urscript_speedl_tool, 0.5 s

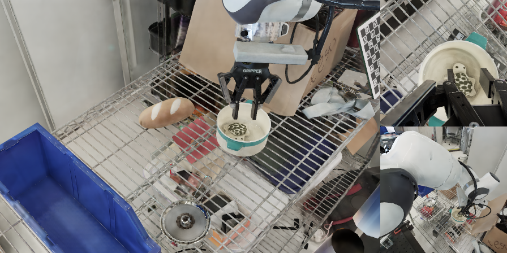R 121 629 629, -7 93 -36, -99 -11 -8, 38. Camera 718, 0 73 68, 100 0 0

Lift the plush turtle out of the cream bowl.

speedl(in_tool([-0.020, -0.001, 0.096, -0.01, -0.03, -0.01]), a=5)
rq_move(144)
